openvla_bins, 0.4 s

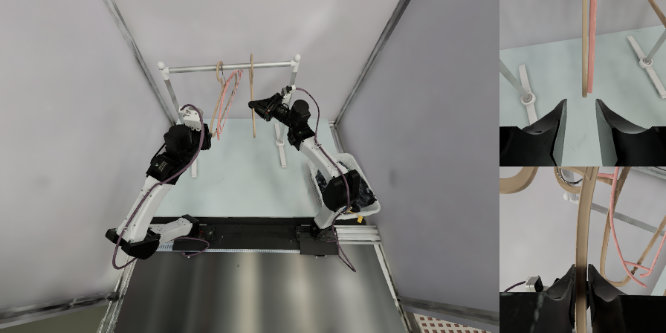R 11 -250 719, -80 -59 13, 0 21 98, 11. L -174 -130 714, 20 -68 70, 98 17 -12, 31. Camera 950, -1 -51 -86

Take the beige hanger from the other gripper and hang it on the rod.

131 115 148 124 127 129 0 135 104 152 127 128 128 93
